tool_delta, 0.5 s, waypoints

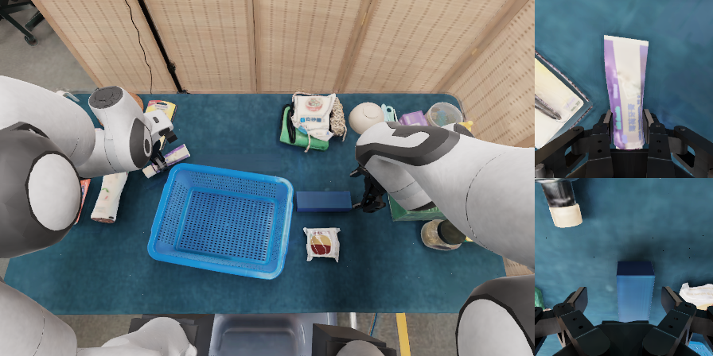R 244 761 261, -34 94 3, -2 3 -100, 83. L -333 815 373, 0 100 0, 60 0 -80, 31. Camera 839, 0 93 37, 100 0 0

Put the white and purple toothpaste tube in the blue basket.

R522530450495504484502 L506495442500500501469
